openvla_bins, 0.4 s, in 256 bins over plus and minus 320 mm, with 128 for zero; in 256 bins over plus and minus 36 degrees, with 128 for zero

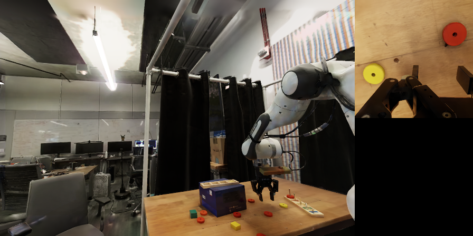R 470 428 757, 5 99 -17, -100 4 -4, 52. Camera 392, -4 -99 14

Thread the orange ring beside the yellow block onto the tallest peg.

123 129 121 128 125 130 159
